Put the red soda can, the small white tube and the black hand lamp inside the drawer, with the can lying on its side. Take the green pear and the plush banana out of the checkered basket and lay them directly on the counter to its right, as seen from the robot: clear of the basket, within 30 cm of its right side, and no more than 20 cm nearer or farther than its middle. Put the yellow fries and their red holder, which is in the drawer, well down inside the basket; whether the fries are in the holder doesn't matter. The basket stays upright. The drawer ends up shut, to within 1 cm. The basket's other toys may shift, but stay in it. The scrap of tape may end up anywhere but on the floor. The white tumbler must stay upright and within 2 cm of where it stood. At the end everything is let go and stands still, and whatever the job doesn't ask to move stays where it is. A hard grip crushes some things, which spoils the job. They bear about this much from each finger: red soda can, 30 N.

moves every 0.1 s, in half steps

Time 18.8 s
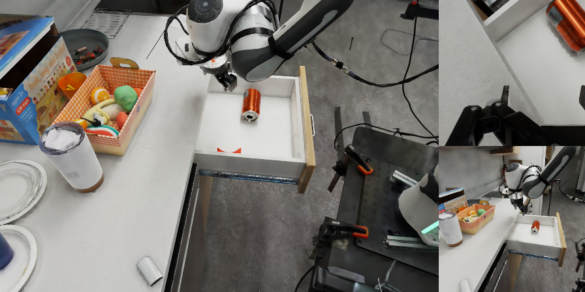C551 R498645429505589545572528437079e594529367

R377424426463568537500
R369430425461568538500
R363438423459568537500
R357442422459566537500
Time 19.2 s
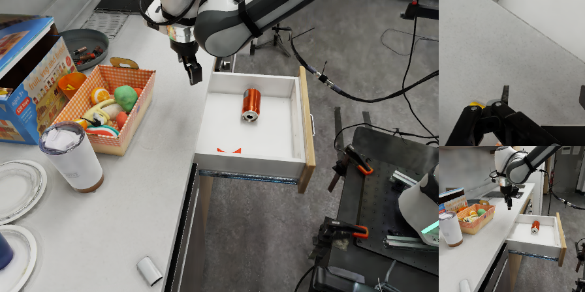C551 R478631419493595530539530413079e591531366

R361448422460564535500e442548500
R365450423460560534500e441548497
R380456429465554529500
R392458437467548523500
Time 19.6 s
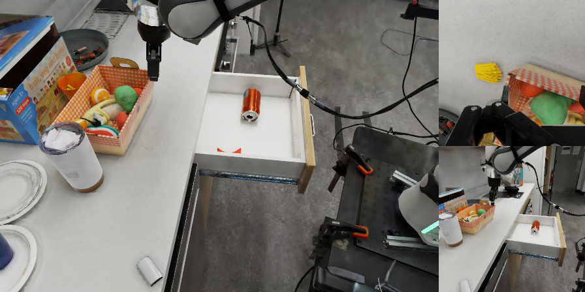C551 R458621410479596518505519402079e585536366

R410468446471540518500
R425474452474534515500
R443484460478526511500
R456488465482520508500
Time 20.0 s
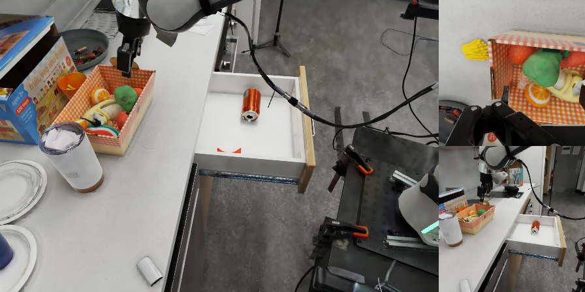C551 R446616404471595513486509401079e581539365

R472496473486512503500
R485502479489506500500
R494506483491502496500
R499508482491500496500
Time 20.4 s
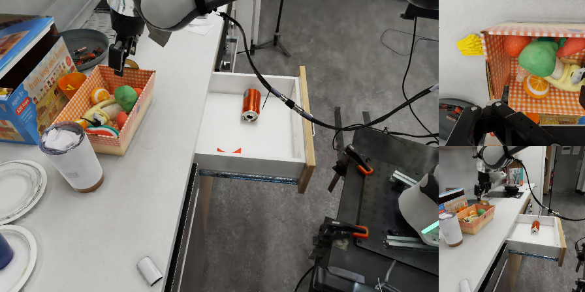C551 R444615404469594512482507402079e579541365

R499508482491500494500
R501508481493498495500
R502508484493498495500
R503506488495498496500
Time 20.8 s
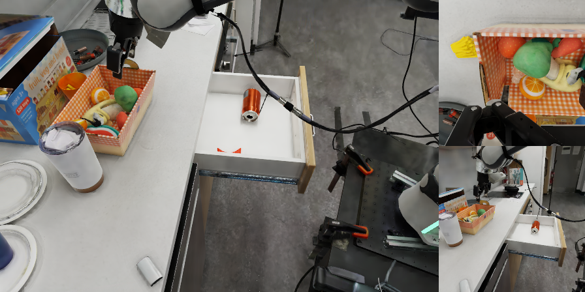C551 R443616402470595510481504402079e579542365

R504502495
hold
hold
hold
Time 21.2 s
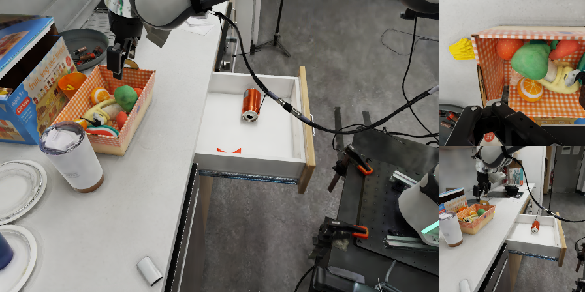C551 R444616401471595509481503402079e578542365

hold
hold
hold
R495526502
R489550506
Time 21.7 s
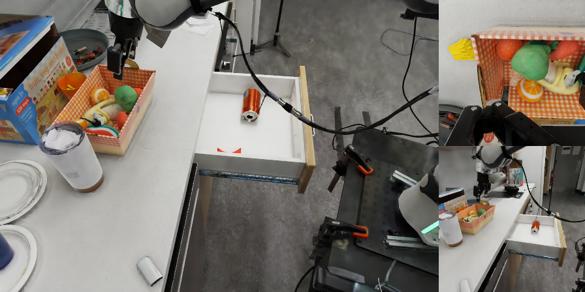C551 R444617401471595508482503402079e578543365

R481580510
R472598515
R465594516
R463586517504500506500
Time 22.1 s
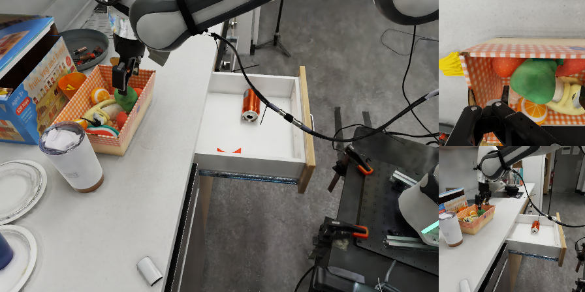C551 R443631402473596507482502402079e574548367

R465564516506500507500
R467548517506500507500
R470538516509500506500
R470532516509500506500
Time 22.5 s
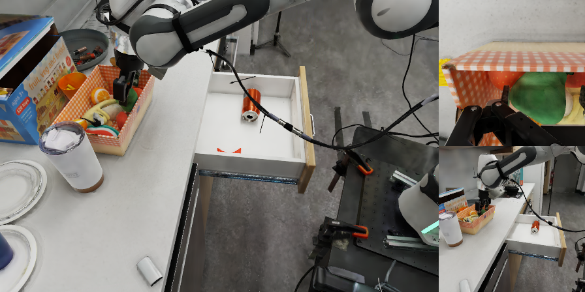C551 R440640403473596506482501402079e571554368

R471530514509500506500
R471530512507500505500
R475520514506500507500
R479510513506500507500
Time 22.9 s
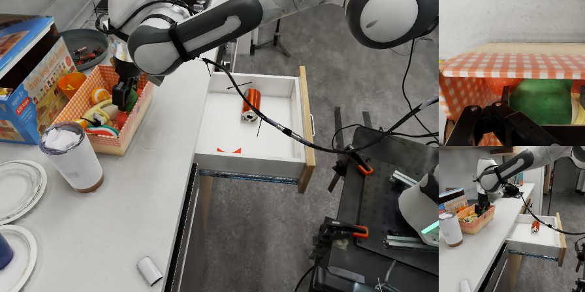C551 R439644403473596506482501402079e569558368

R484502513506500507500
R487498512507500505500
R487498510507500505500
R487498510507500505500
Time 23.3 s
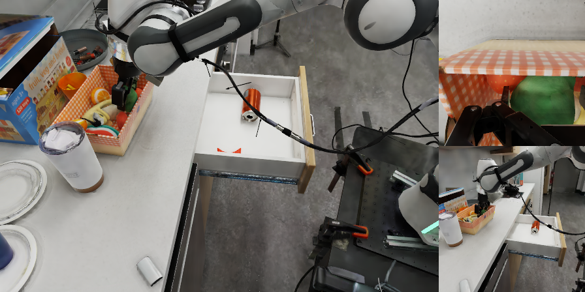C551 R438644404473596507482502402079e569558368

R491500507507500505460
R494502504503502503460
R497502501502502501460
R501502498500502500460
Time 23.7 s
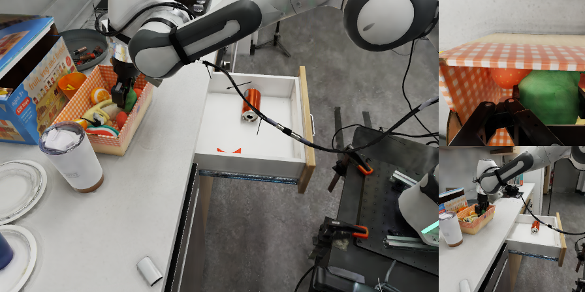C551 R436644405471595509483504402059e569559368

R501502498500502500460
R501502498500502500460
R503502499500502500460
hold
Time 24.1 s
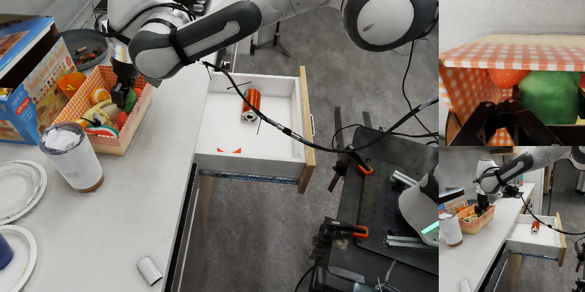C551 R436644405471595509482504402059e569559368

hold
hold
R503472499
R504442500
R516394502
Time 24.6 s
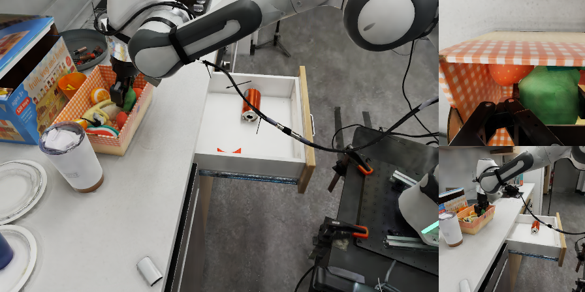C551 R436642405470595510481504402059e569557368

R529352503
R566342518495502491490
R599348532491504485490
R627394554489506480490
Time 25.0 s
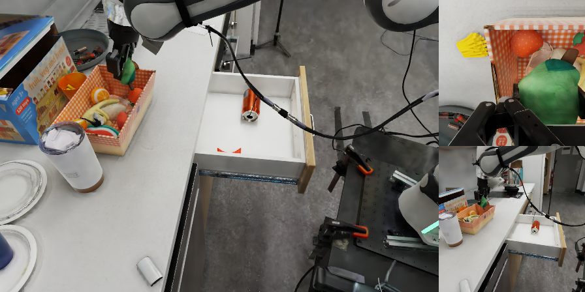C551 R441621411471595513478506403059e574549368

R643436567488506478490
R637498582486504477490
R625538592484504476490
R599572601483504478490
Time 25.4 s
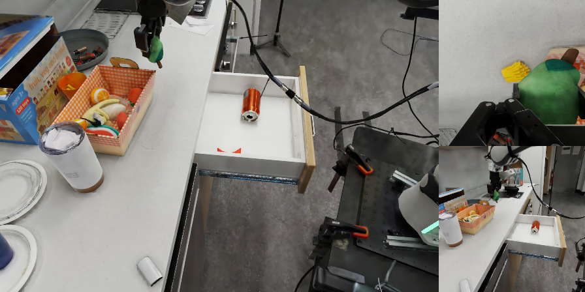C551 R459619427482598511472506404059e581544373

R575588608483504478490
R547592601484504481490
R524590594484502485490
R506586569487500490490
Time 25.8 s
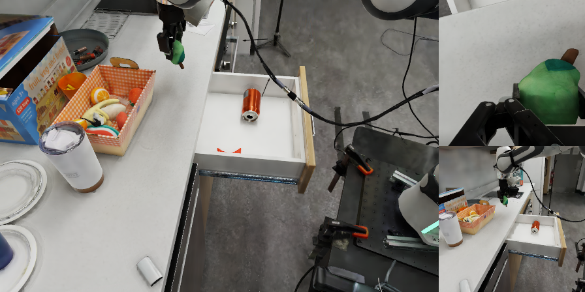C551 R469633444492599508468506406059e578554380

R497584549487498495490
R493578523488498497490
R493572508490496498490
R494554498492496499490
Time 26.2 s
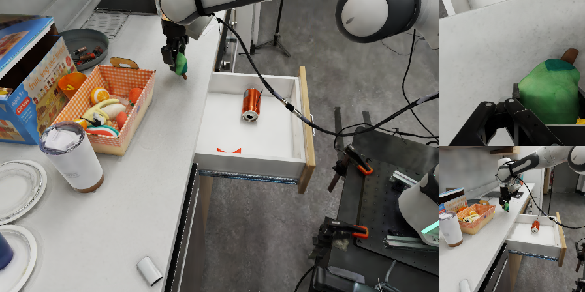C551 R469647449495600506466504406059e575565383

R493538497493494501490
R493520495495494502490
R495520496495494502490
R495520496495494502521
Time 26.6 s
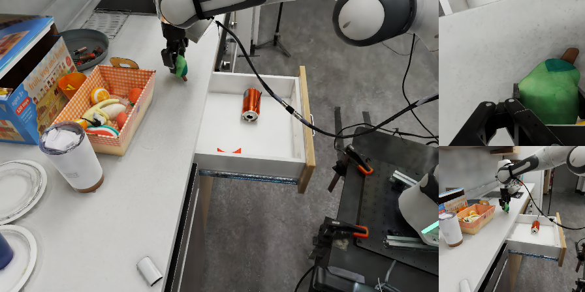C551 R469649449495600506466504406059e574567384

R496520494495494502521
R496520494495494502521
R495516496495494502515
R497502497495496502506
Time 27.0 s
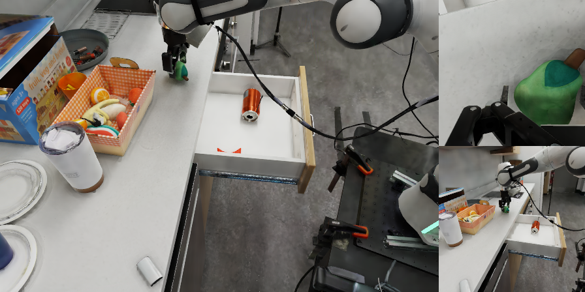C551 R469653449495600504468503405080e574568384

R496490498
R496484500
R499488502
R504494500
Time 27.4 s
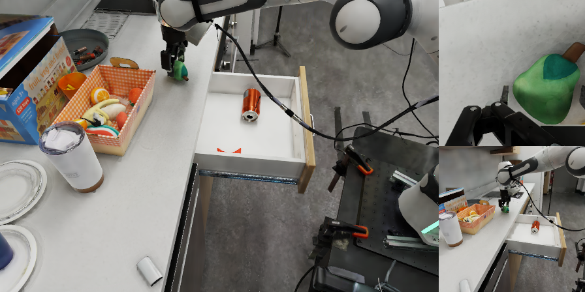C551 R467651449493600504468501405080e574569384

R507500499
R508502497
R506502496
R503500497
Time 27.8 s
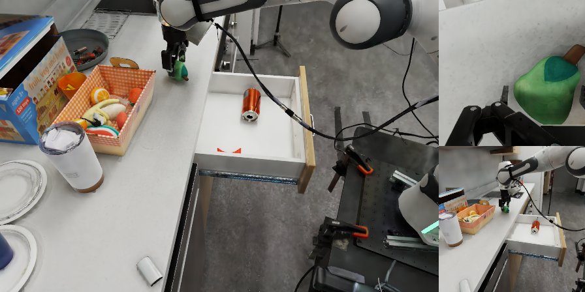C551 R468651449494600503468501405080e574569384

hold
hold
hold
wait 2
R498474499
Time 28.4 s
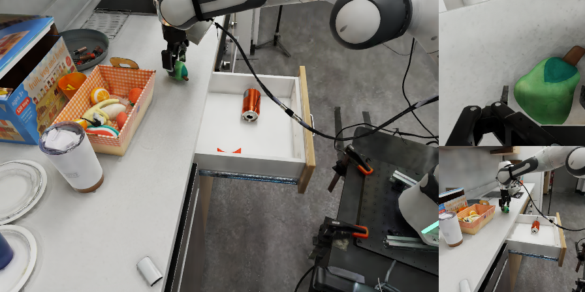C551 R469651449494600503468501405080e574569384

R499448497
R490408487504492502500
R482378475506484502500
R462368446509464504500
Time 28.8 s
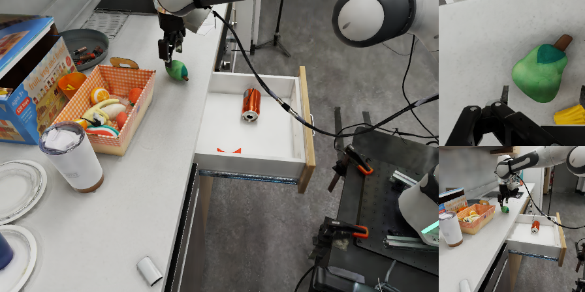C551 R466639448492600503473501404080e574566383

R447370422515448506500
R434390402519434508500
R432412392523428507500
R433442384526426506500
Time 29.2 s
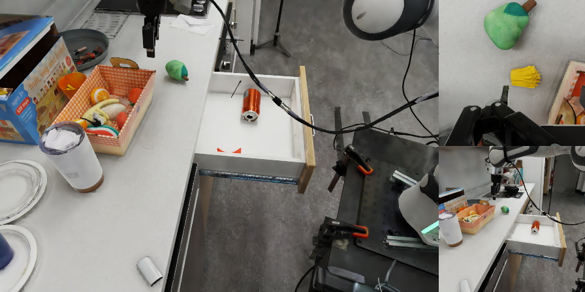C551 R454622433485599505504506400080e573560377

R432462381529424509500
R431486377529424509500
R435504374529424509500
R440514378526428511500
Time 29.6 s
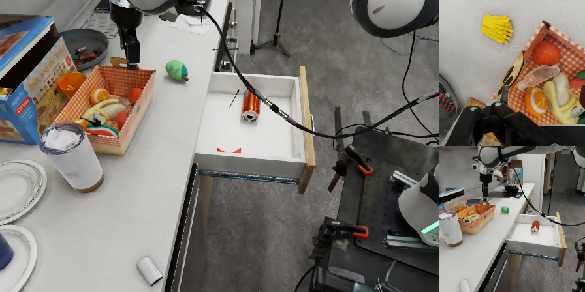C551 R441620413476597508541517410080e571556371

R444518382526432511500
R452516396524440510500e500472468
R456510406522446509500
R462504424520454508500
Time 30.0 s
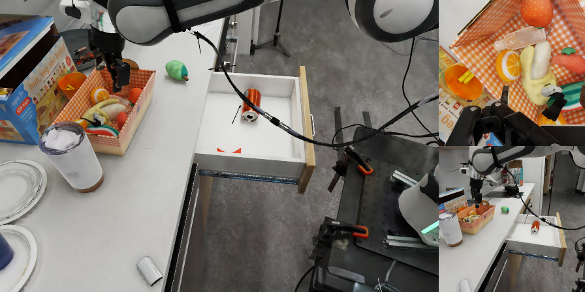C551 R432623396470595506564525428080e569555366

R466502436519462508500
R472500456516470509500
R475502466514476508500
R482502480512484507500
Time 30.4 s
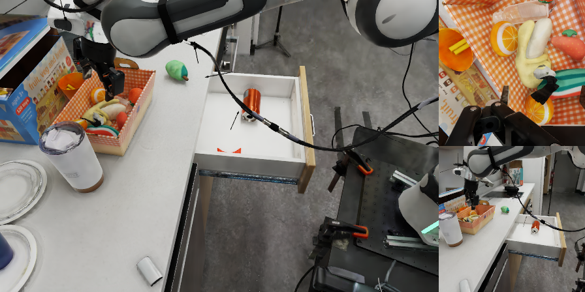C551 R428622389467594506573530439080e568556364

R487502488509490506500
R491502494509492506500
R493500497507494505500
R493500497506496507500
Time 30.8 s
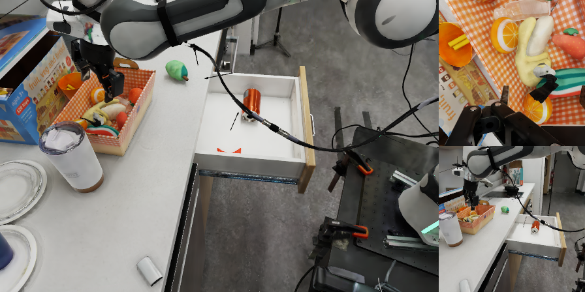C551 R428623388467594507575531441080e568556363

R493500497506496507500
R495502496505498504500
R502502496
R503498497
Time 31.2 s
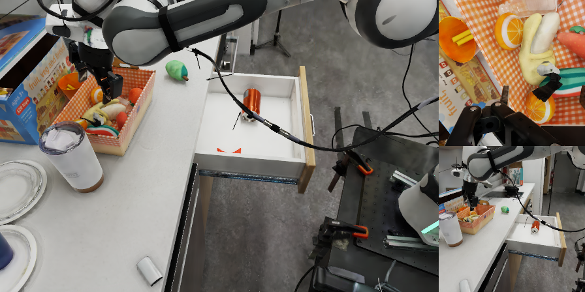C551 R426623387464593508575534443080e568556363

R504496500
R506496502
R506494502
R506496500
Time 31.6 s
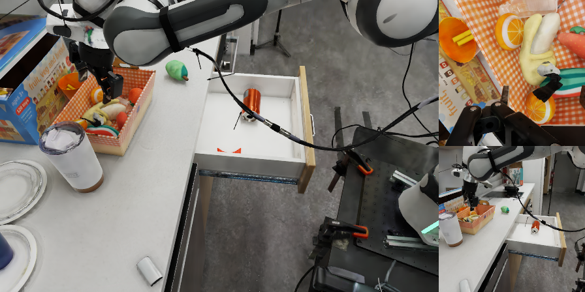C551 R426623388464593508575534443080e568555364

R504496500
hold
hold
hold
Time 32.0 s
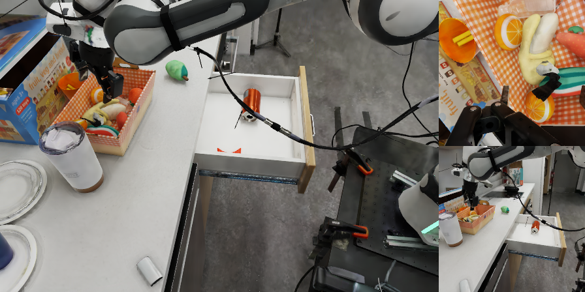C551 R427623388464593508575534443080e568555364

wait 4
R490526504502496501500
R480552511
R467582517503492499500
R453604524504490502500
R446606526504490502500
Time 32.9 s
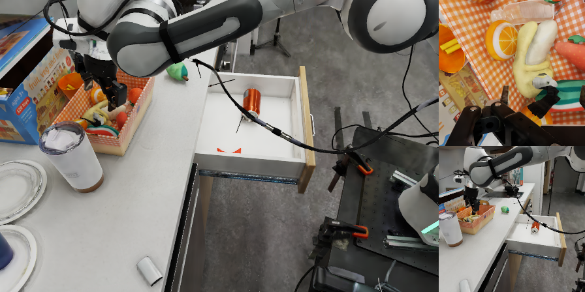C551 R426633389467594508576532444080e566560364

R443600522505490504500
R451580515504492506500
R458564507504494506500
R468550504504494506500
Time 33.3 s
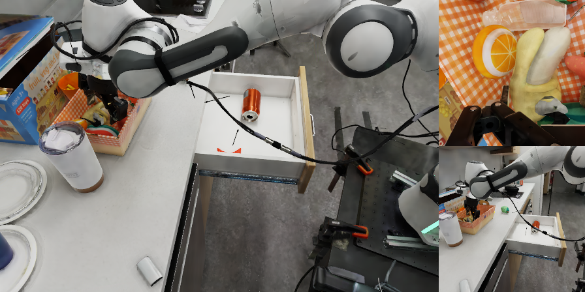C551 R423646391466594508577532446080e562571365

R475542503505494504500
R479538504505494504500
R481538503503496503500
R483528504503496503500
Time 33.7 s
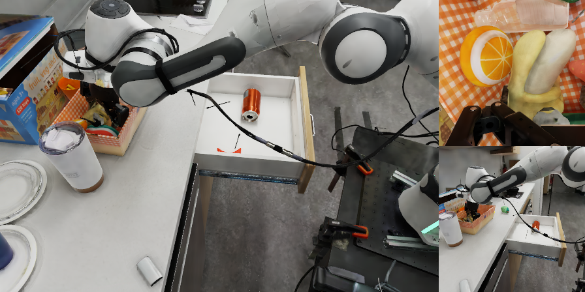C551 R423651391466594508578533446080e562573365

R483520504503496503500
R483512504503496503500
R483508504503496503500
R483508504503496503500
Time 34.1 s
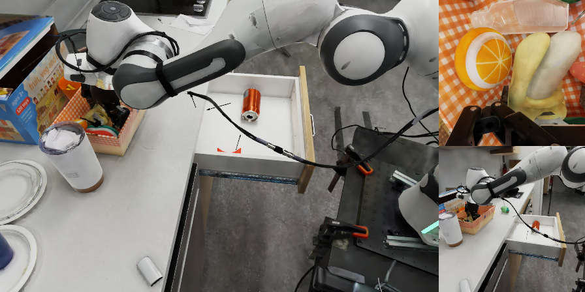C551 R422652391466594508578533446080e561574365

R483508504503496503500
R484506502503496503460
R484502502503498503460
R488498502501500503460
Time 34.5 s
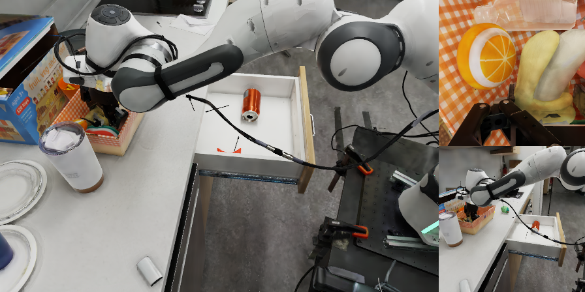C551 R421653391465593509578535448064e561576364

R495500502499500502460
R499502502500500500460
R502502501498500499460
R502502501498500499460
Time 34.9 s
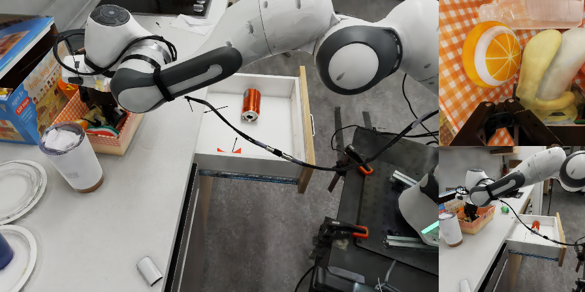C551 R420653391464593509578535448059e560578363

R504502500
R504502500
R505502498
R505502498
R505502498
R505502498
R505502498
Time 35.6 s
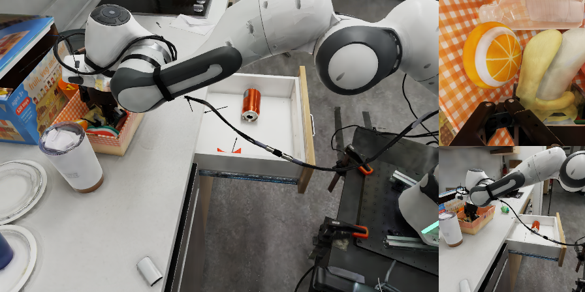C551 R420653391464593509578535448059e560578363

R505502498
R505502498
R505502498
R510474496
R517446494
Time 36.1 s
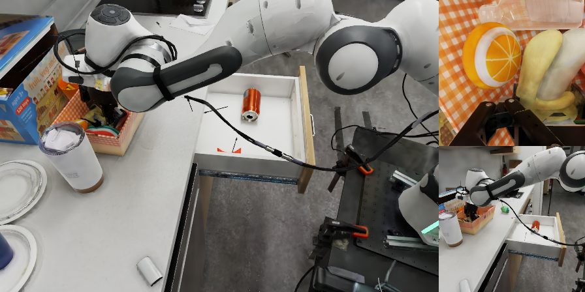C551 R420652391464593509578535448058e561576364

R533402492
R547364487501500498460
R556348484501500498460
R567348480501502498460
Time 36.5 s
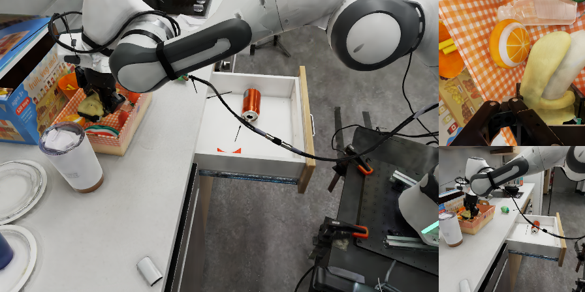C551 R422637391462592508578537449053e565565365

R567370478500502496460
R567392480500502494490
R557420482500504494490
R547438485500504496490
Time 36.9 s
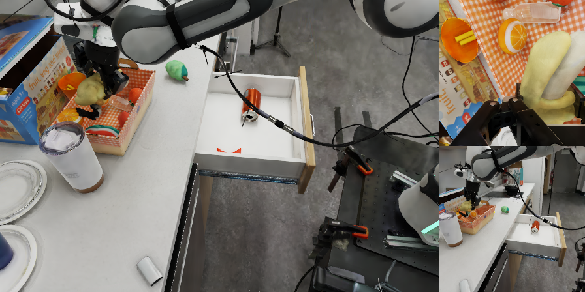C551 R429622390463592508578536449053e571552365

R533458488
R525472491
R518480492
R514482493
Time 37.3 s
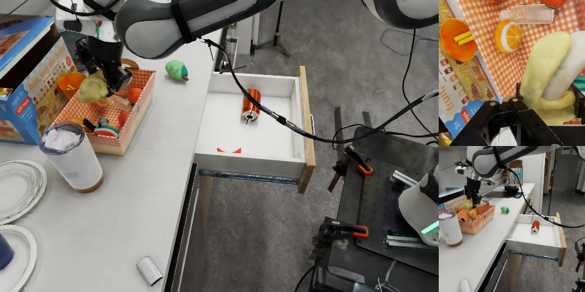C551 R431621389464593508579535449053e573549365

R511480494
R511476494
R510478496
R510484497
